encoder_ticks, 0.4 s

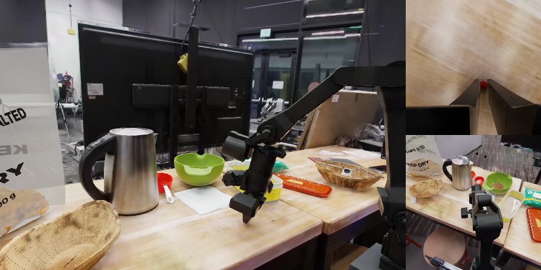R joints 26 101 57 -36 0 0, 296 143 15, 16 8 -98, 44 -90 0, 5. Camera -111 597 339, 79 -58 -18, -58 -81 5
2340,3195,2692,1643,2047,2044,5

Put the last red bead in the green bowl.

2291,3175,2811,1526,2044,2019,0
